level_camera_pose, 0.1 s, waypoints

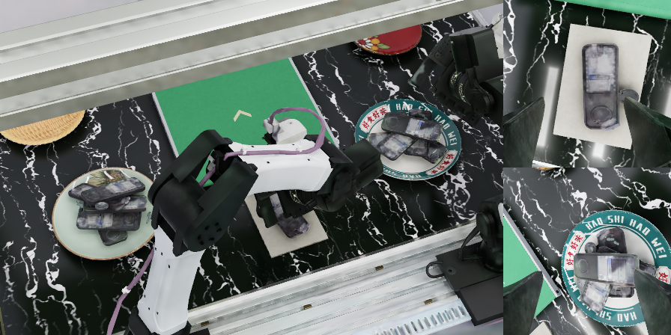R 331 1042 965, -3 63 78, 82 46 -34, 86. L 48 1121 783, -42 67 61, 85 6 52, 79. Camera 1198, 0 80 61, 100 0 0
R583760491497563578582546466086 L512780446458567561585506552079

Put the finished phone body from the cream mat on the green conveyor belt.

L516780447460568562585502553078
